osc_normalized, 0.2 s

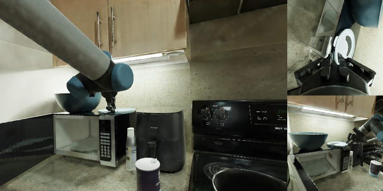R 615 125 263, 64 30 -71, 65 29 70, 19. Camera 22 -299 326, 92 39 0, 39 -92 -3

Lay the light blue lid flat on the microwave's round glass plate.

[0.009, 0.005, -0.007, 0.000, 0.000, 0.000, 0.54]
